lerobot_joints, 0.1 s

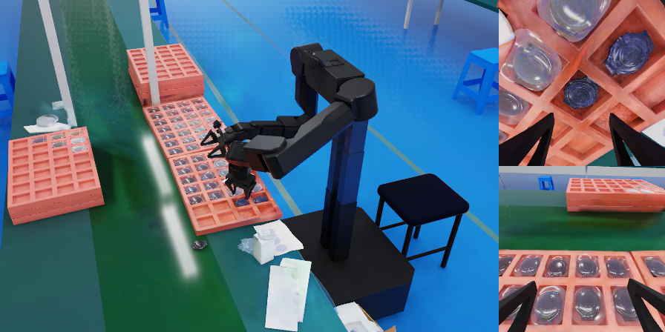R joints 4 6 0 -105 -5 1 31, 446 -223 124, 94 3 -34, 4 -100 2, 99. L joints 74 -17 -106 82 28 -61 -37, 386 56 68, -1 -2 -100, -63 78 -1, 61. Camera 862 1487 1235, -28 -78 -56, -94 34 0
{"right_j1.pos": 3.9, "right_j2.pos": 5.9, "right_j3.pos": -0.1, "right_j4.pos": -105.3, "right_j5.pos": -5.2, "right_j6.pos": 0.6, "right_j7.pos": 31.0, "right_grip.pos": 99, "left_j1.pos": 73.5, "left_j2.pos": -17.1, "left_j3.pos": -105.6, "left_j4.pos": 82.2, "left_j5.pos": 27.9, "left_j6.pos": -61.1, "left_j7.pos": -37.4, "left_grip.pos": 61}

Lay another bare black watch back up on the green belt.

{"right_j1.pos": 3.9, "right_j2.pos": 5.9, "right_j3.pos": -0.1, "right_j4.pos": -105.3, "right_j5.pos": -5.2, "right_j6.pos": 0.6, "right_j7.pos": 31.0, "right_grip.pos": 99, "left_j1.pos": 73.0, "left_j2.pos": -16.9, "left_j3.pos": -106.0, "left_j4.pos": 81.9, "left_j5.pos": 28.0, "left_j6.pos": -60.4, "left_j7.pos": -37.6, "left_grip.pos": 51}
